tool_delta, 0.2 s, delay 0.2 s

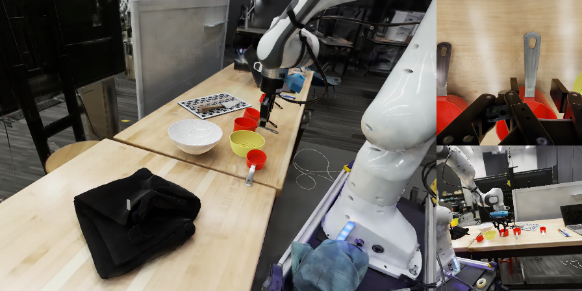R 204 400 836, 0 100 -1, -38 -1 -93, 43. Camera 469, 4 53 85, 100 -8 0

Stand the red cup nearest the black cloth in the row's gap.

R506546452501507540499
